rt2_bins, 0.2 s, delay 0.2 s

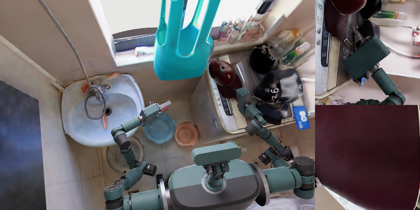R 453 -314 886, 71 6 -70, -68 -19 -70, 55. L 411 105 1051, 35 -91 -23, 11 -20 97, 60. Camera 158 193 2127, 24 -4 -97, -17 -99 0

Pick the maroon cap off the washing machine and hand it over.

0 128 128 128 128 128 128 91 128 128 128 128 128 128 79
